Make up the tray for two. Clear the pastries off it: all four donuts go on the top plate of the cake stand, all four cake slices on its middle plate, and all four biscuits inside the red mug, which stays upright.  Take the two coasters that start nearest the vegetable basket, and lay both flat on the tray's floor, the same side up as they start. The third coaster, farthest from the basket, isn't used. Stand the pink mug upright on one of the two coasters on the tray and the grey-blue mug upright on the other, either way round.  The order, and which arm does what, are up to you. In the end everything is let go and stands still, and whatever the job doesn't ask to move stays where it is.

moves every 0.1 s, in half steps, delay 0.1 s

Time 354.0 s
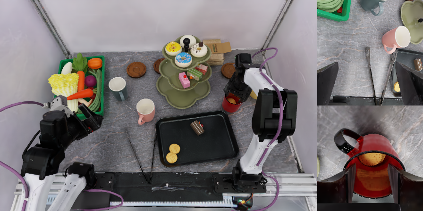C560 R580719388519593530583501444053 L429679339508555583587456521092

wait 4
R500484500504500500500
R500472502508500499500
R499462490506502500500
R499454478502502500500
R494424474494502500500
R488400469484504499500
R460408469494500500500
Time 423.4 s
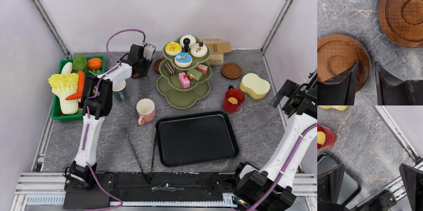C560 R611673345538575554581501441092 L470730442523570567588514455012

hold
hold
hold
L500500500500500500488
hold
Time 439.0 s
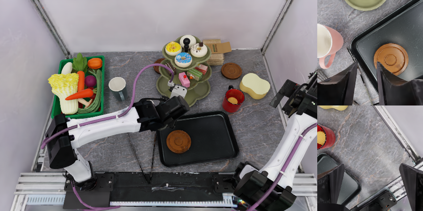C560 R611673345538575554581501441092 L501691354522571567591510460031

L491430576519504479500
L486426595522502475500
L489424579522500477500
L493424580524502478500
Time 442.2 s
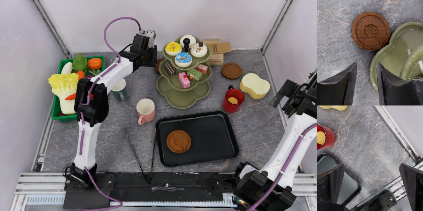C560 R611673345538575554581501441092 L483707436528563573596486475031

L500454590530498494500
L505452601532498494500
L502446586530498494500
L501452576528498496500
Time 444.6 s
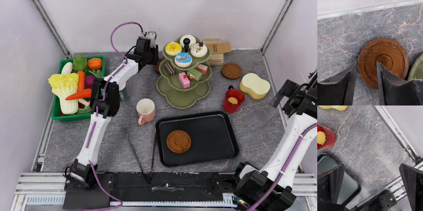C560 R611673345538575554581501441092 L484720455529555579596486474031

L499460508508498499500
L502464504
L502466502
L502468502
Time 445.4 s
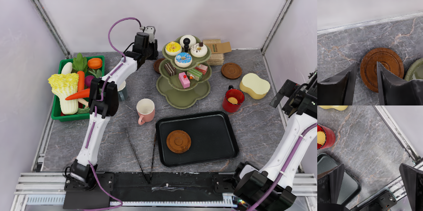C560 R611673345538575554581501441092 L484712457529550582596487474031

L500522494
L500524494
L500526494494500502500
L500524494494500502500
L500524494
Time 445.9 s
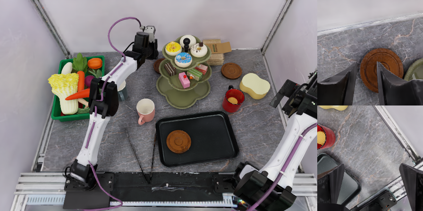C560 R611673345538575554581501441092 L484712457529550582596487475031

L500522496
L502518496
L502518498
L500538500498502500500
L498558502
L498578502
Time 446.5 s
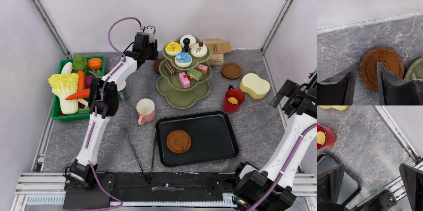C560 R611673345538575554581501441092 L484714456529551581596487475031

L496584502
L494574504500500498500
L496552506
L495536510
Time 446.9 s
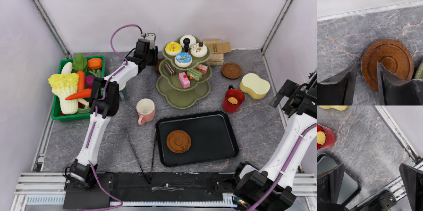C560 R611673345538575554581501441092 L483725455528554580596487475031

L495530510
L495532508
L494542506
L496540506
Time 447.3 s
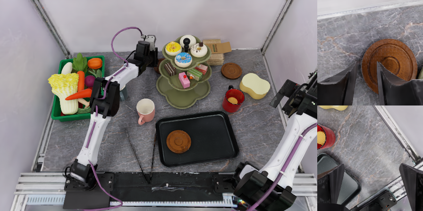C560 R611673345538575554581501441092 L483726455528552581596487475031

L496540506
L494540504
L494536504
L494532504
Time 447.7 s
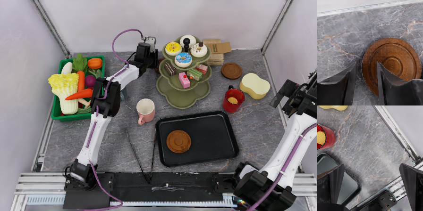C560 R611673345538575554581501441092 L483729456528552581596487475031

L494526504
L494524504
L494522504
L494522502
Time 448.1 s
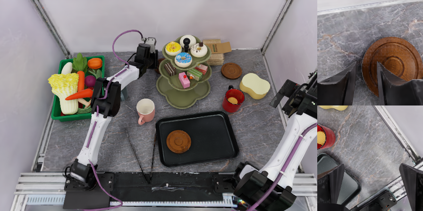C560 R611673345538575554581501441092 L483729456528551581596487475031

L494522502
L496518500
L498518496
L498518494494502502500
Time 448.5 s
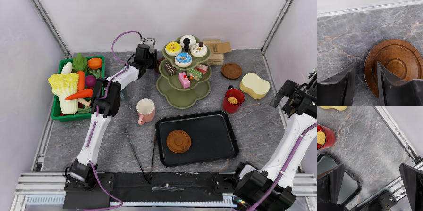C560 R611673345538575554581501441092 L483730457529549582596486475031

L501516492494500504500
L501516492494500504500
L499516492494500504500
L499516492494500504500
L499516492494500504500
L499516492494500502500
L501514492494500502500
L499514492494500502479
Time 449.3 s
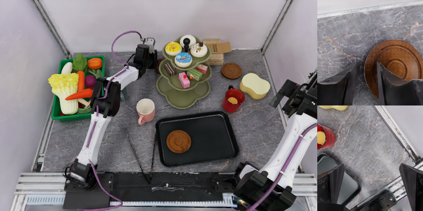C560 R611673345538575554581501441092 L483730457529549582596486475031

L498514494494500502479
L499514492494500504484
L494516494494500504500
L494516494496500504500
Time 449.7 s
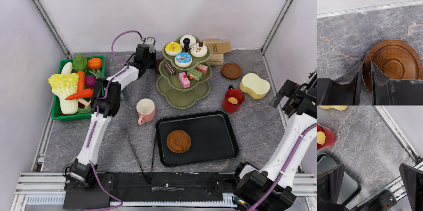C560 R611673345538575554581501441092 L484730457530549582595485474013

L494516494496500504500
L494516494496500504487
L494516494496500504487
L494514494496500504488
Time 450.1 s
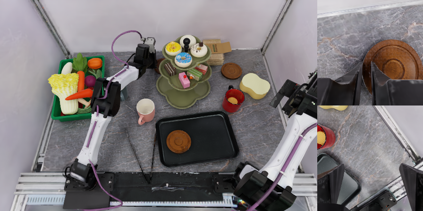C560 R611673345538575554581501441092 L484730457530549582595485474012

L496514496
L496512496
L490510497
L486510499
L482504503
L476498506
L477484508500500502490
L477472508502498500490
L478464505500498500490
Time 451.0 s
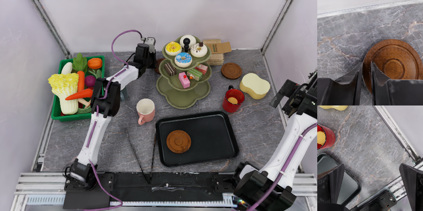C560 R611673345538575554581501441092 L483730457531550581595486473012

L476456500496498502490
L476422504498498500490
L477388508
L481390513
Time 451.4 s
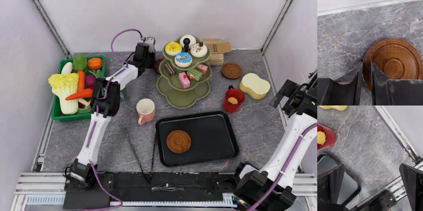C560 R611673345538575554581501441092 L482730455529556578596487474012

L487394517510498495490
L498394526519498491490
L504394530525498490490
L504392530525498490490
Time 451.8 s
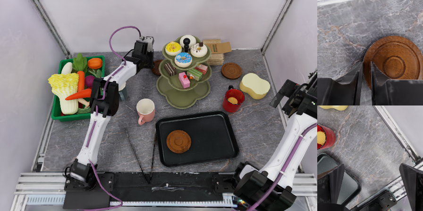C560 R611673345538575554581501441092 L479730454527561574596488475012

L506394532525498490490
L504394530525498490490
L504396530525498490490
L506398530525498490490
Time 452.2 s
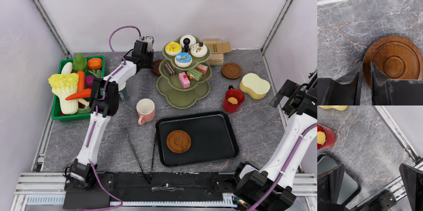C560 R611673345538575554581501441092 L478729454526562574596488476012

L510404531525500490490
L514422525521500489490
L517450521517502491490
L513482513510502495490
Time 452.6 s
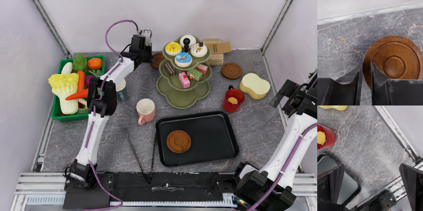C560 R611673345538575554581501441092 L479716457528554580596487475012

L510506505
L508516501
L506520496
L504522494
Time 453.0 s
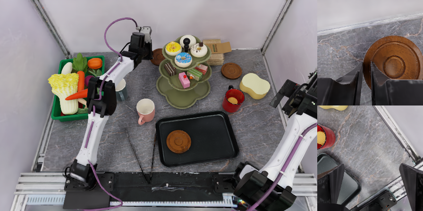C560 R611673345538575554581501441092 L479714458528550582596487475012

L504522494
L502522494
L500524494
L500522496
L500522494
L500522496
L496506470500500498490
L494490443508500497490
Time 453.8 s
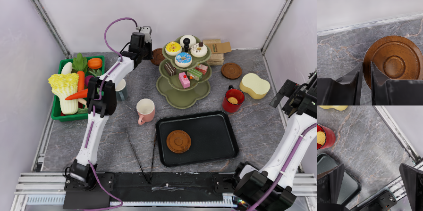C560 R611673345538575554581501441092 L479715458528550582596487475012

L494476435510500495490
L500422442519500491490
L509384455527500490490
L508400438520500493490
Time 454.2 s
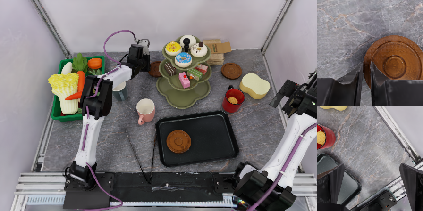C560 R611673345538575554581501441092 L475722444528555579596486475011

L509422455516500495490
L511440451512502497490
L510452443510502497490
L505460422506502498490
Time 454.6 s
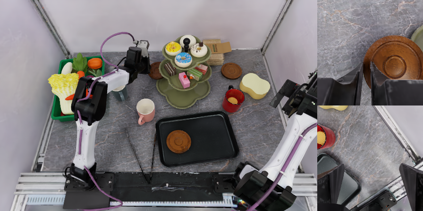C560 R611673345538575554581501441092 L476718434530553579595486473011

L516450417506506498490
L527436424510510497490
L530436436510512495490
L535444432510512497490
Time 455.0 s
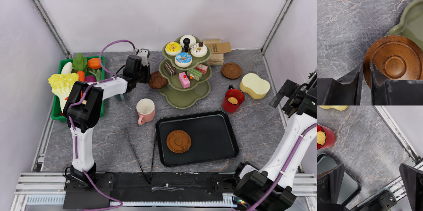C560 R611673345538575554581501441092 L478716420534555577594486468011

L537452428508512497490
L535460434506510498490
L541460433506508498490
L544458435506506496490
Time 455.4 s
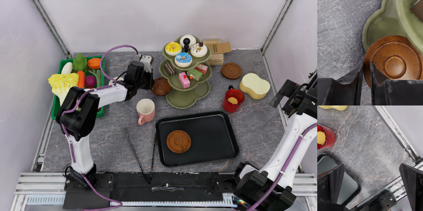C560 R611673345538575554581501441092 L484713409539554574591486462011

L536464442506502496490
L540466441506498496490
L542466441506496496490
L536470448506494496490
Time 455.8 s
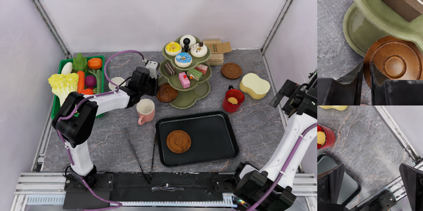C560 R611673345538575554581501441092 L491712399542554573590486459011

L542472445506494496490
L546474447506494496490
L543476451506494496490
L552478449506502496490
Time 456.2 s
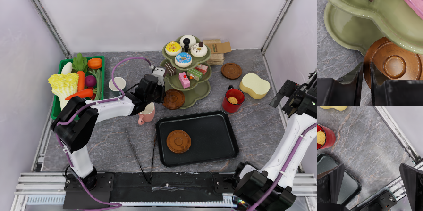C560 R611673345538575554581501441092 L499711389543554572589486457011

L554480449506506496490
L555480452506508496490
L564482448506516496490
L568488446504524496490
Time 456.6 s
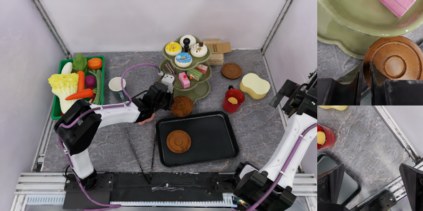C560 R611673345538575554581501441092 L507711381548553570586486451011

L570492449504528496490
L576500449504532496490
L582508447504536498490
L586516446502538500490
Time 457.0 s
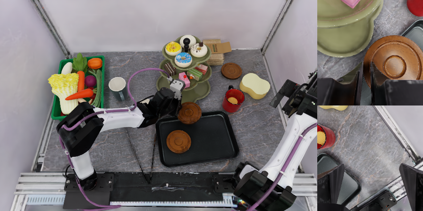C560 R611673345538575554581501441092 L518711372558552563578485439011

L590516446502538500490
L594506450504536498490
L593496456504534496490
L572492469506526496490
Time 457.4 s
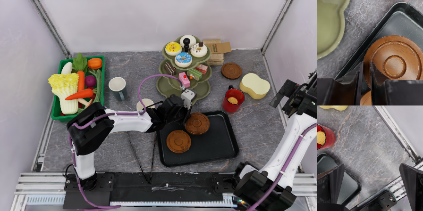C560 R611673345538575554581501441092 L529717363567554551567485427011

L562492474504522496490
L553494480504520496490
L553494482504518496490
L552494479504518496490
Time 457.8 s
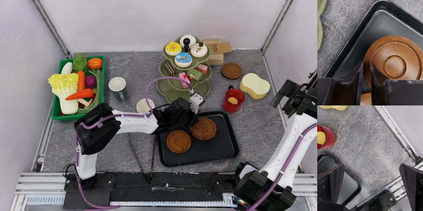C560 R611673345538575554581501441092 L535718359571554545561485422011

L545492481504516496490
L541490485504514496490
L539488489504512496490
L537488490504512496490
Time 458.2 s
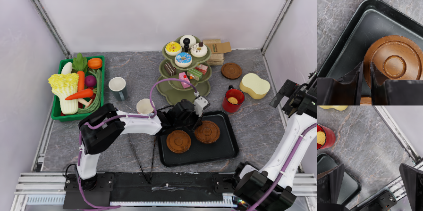C560 R611673345538575554581501441092 L539719357574554541557485419011

L537490488504512496490
L535492488504512496490
L531490492504510496490
L526490496504508496490
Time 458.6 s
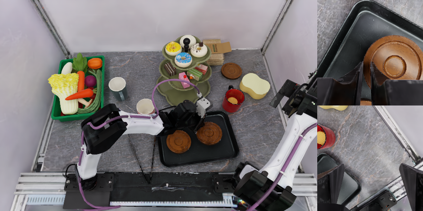C560 R611673345538575554581501441092 L541719355575554539554485417011

L522486497504506496490
L522484499504504496490
L522486499504504496490
L522484499504504496490
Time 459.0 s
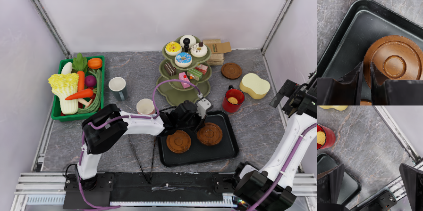C560 R611673345538575554581501441092 L542719355575553539553485417011

L518488499504504496490
L510494499
hold
hold
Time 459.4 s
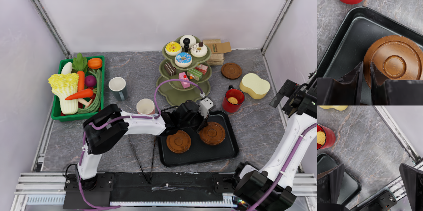C560 R611673345538575554581501441092 L544717355577551538552486416011

hold
hold
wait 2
L504516500
L506534500
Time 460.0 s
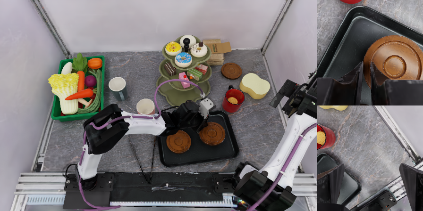C560 R611673345538575554581501441092 L544718355577551538552486416011

L504536498
L502542496
L500534494
L498532496
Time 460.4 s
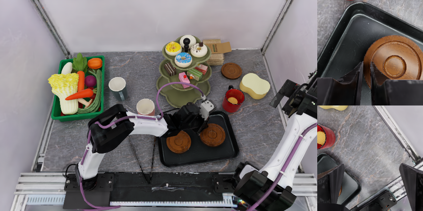C560 R611673345538575554581501441092 L546723355577551538551486415011

L494534494
L490536493
L488536493
L487538491
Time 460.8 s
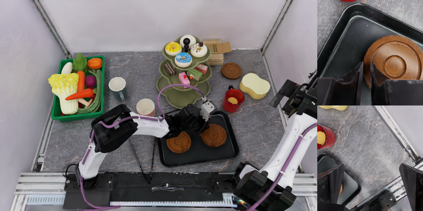C560 R611673345538575554581501441092 L547724355578549538551485415011

L485542491496498506490
L483544491496498506490
L481540491495498508490
L481534491496498506490
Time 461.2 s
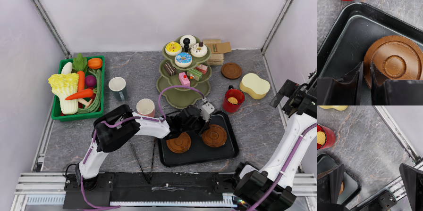C560 R611673345538575554581501441092 L548727355578549538551485415011

L481528491496498506490
L481526491496498506490
L481528491496498506490
L481528491495498508490
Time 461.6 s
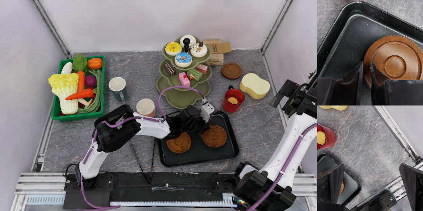C560 R611673345538575554581501441092 L548727355578549538551485415011

L482524493496498506516
L490514495498498504516
L490514495498498504514
L492508497
